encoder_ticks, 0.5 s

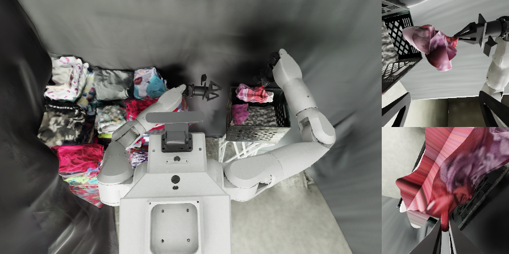R joints -67 -67 63 81 7 13 96, 607 -500 522, -3 3 -100, 91 42 -2, 9. L joints 44 17 -57 -80 124 45 -1, 587 -230 493, -4 -100 -9, -18 -8 98, 89. Camera -185 -30 1525, 47 -2 -88, -4 -100 0
1287,1289,2760,2973,2125,2199,3140,9,2552,2241,1397,1139,3459,2559,2036,89

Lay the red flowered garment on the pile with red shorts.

1238,1276,2813,2978,2108,2192,3126,0,2581,2143,1360,1259,3473,2599,2074,90
